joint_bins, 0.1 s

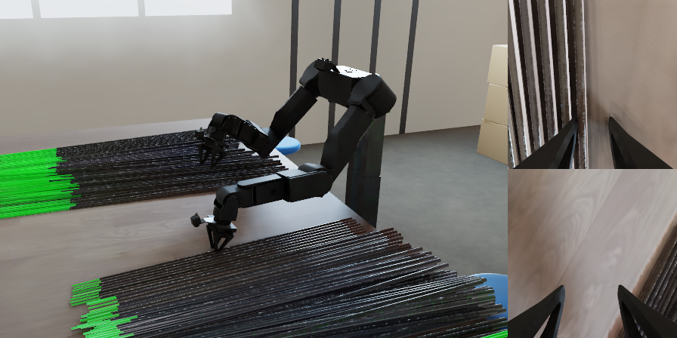R joints -41 7 31 -87 -25 -6 90, 542 -48 175, 44 24 -87, 47 -88 -1, 55. L joints 45 -9 0 43 7 -1 -73, 613 301 13, 26 3 -96, 10 -99 -1, 34. Camera 987 1688 805, -32 -88 -34, -94 34 0

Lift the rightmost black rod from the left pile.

128 128 128 128 128 128 128 142 128 128 128 128 128 128 128 76
